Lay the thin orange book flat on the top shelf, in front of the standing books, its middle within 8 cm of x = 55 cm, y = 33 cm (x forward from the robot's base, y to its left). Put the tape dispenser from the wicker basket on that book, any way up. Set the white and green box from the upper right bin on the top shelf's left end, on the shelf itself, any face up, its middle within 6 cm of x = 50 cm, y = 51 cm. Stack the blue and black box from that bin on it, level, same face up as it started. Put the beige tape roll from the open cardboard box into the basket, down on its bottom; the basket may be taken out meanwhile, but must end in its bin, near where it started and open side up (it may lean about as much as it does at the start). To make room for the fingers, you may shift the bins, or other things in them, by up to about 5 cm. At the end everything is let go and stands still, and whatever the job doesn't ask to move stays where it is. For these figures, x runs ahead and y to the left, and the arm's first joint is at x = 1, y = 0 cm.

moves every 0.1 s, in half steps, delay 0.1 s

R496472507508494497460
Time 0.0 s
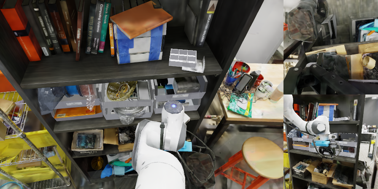C551 R540721350510599504401510508088e501611241

R494442516516486491460
R490412526525476484463
R486390531530466481474
R483382531533462478484
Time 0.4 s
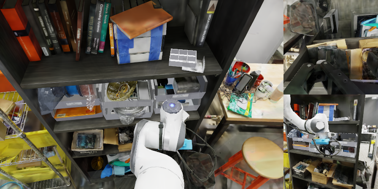C551 R540715353513599511401513503059e500612237

R482382529534460477494
R482386529533458475500
R480392528533458475500
R480394528531458474500
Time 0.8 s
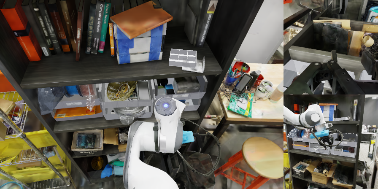C551 R538698359520593529404524488048e499615226

R480394528531458474500
R480394528531458474500
R482394529531458474500
R482394529531460474500
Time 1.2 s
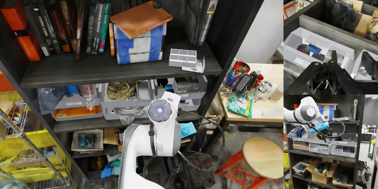C551 R535684364523586545410536477048e499618219

R482394529531460474500
R483394531531460474500
R482392532530460473500
R482390535530460473500
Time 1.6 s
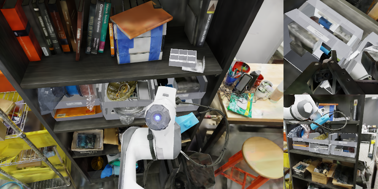C551 R532667370523573564422553467048e501621213

R481388537531460471500
R483386541531460471500
R481384542531462471500
R480384544531462471500
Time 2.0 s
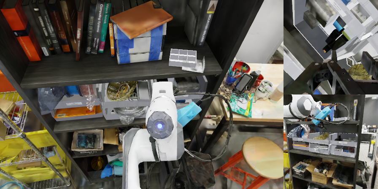C551 R529651376518559579436568464048e506623210

R479384545531464471500
R478386542532464470500
R478386542534466468500
R477388541534466468500
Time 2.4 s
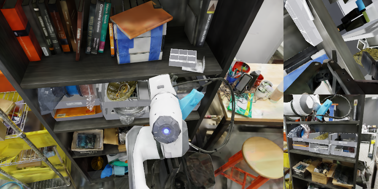C551 R525635381510543590452581466048e513623211

R475390540534468468500
R475390537536470468500
R474388536536472468500
R474390533539472468500
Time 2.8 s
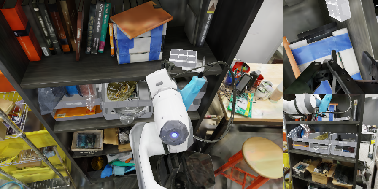C551 R521620385500526597469592476048e522623214

R474390533539474468500
R471392533539474468500
R468396533541476469500
R466408529539478471500
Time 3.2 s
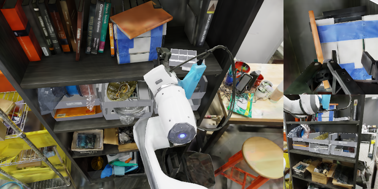C551 R516605387489507599485598491048e530623219

R466422523537480474500
R478446518527488481500
R488466513516494488500
R499478510509498492500
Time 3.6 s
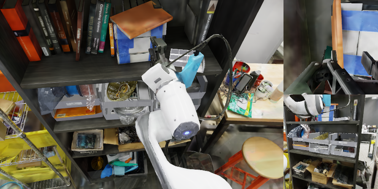C551 R511597389480494598494600505048e537624226

R503482508507500493500
R503482508505500494500
R503484508505500494500
R502488507
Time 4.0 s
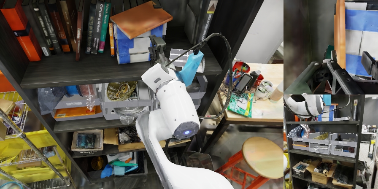C551 R511595390479491597496600508048e538623227

R500492506
R502496504
R500498503
hold
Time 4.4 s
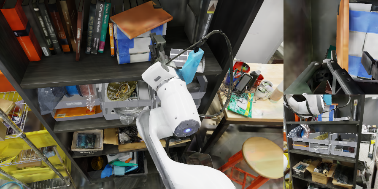C551 R511594391478490597498600509048e538623229

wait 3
R490500526499502499500
R479498554
R480496552
R475492561500500500483
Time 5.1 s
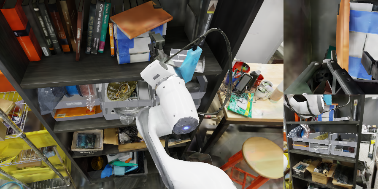C551 R510594393478491597500600509048e537622231

R475488564500500503483
R481486561500500506487
R486486555499500507500
R493488547500502508500
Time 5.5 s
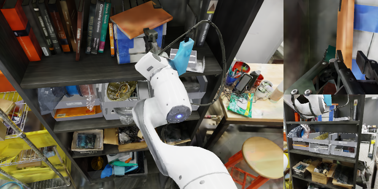C551 R506593401477491597501600510031e534618239

R497488540500502508500
R499492534499502510500
R500496530496500510500
R503498521496500510468
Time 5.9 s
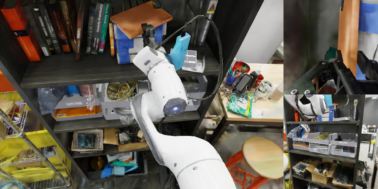C551 R504592407478490597502599510032e533617244

R504498514498500509468
R505498507498502509471
R504498504498502509482
R504498504498502509492
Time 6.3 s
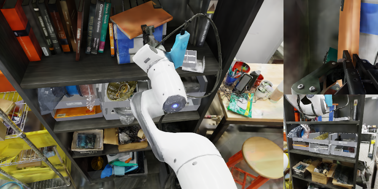C551 R504592408477490597501599510006e533616246

R504498504498502509495
R504498504498502509495
R504498504498502506495
R503500503
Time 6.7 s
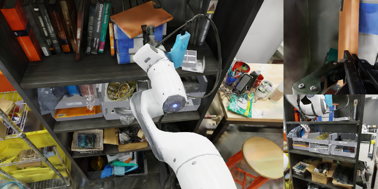C551 R504592408477490597499600510005e533616246

hold
hold
hold
R508484494501500501495
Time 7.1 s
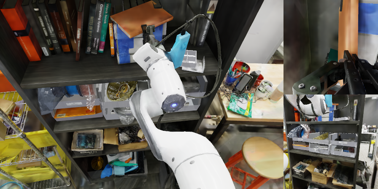C551 R504592409478490597497600509005e532616247

R511468488
R506464487
R501464487500498497495
R496470486
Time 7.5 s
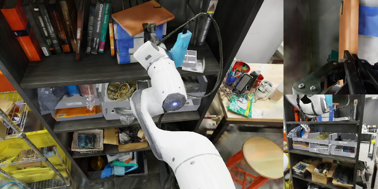C551 R505590409479491597496600509005e532616247

R494476486
R492482485
R492484485
R489486485
